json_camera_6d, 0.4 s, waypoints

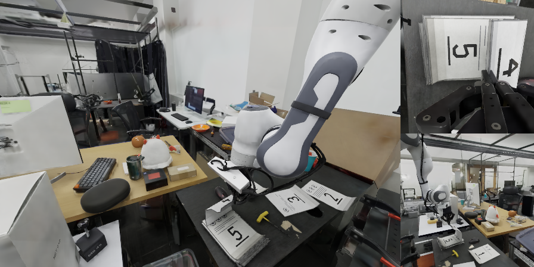R 129 239 583, -5 90 43, -58 -38 72, 2. Camera 615, 0 -93 -36
{"arm": {"position": [0.129, 0.239, 0.583], "rotation": [-0.816, 0.212, -0.539, -0.577, -0.378, 0.724], "gripper": 0.002}}

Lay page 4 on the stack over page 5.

{"arm": {"position": [0.166, 0.322, 0.566], "rotation": [-0.817, 0.211, -0.537, -0.575, -0.371, 0.729], "gripper": 0.000}}
